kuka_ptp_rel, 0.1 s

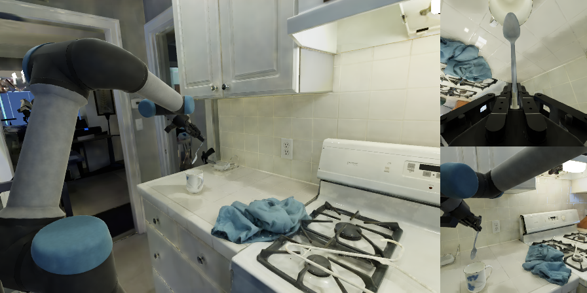R joints -152 -64 81 -114 -135 -100, 623 283 266, 40 -58 -71, 82 57 0, 7. Camera -85 -446 443, 74 64 -21, 65 -76 -6

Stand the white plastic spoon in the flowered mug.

PTP_REL {A1 0.06, A2 1.32, A3 1.66, A4 -2.91, A5 0.00, A6 0.08}
GRIP(0.0)
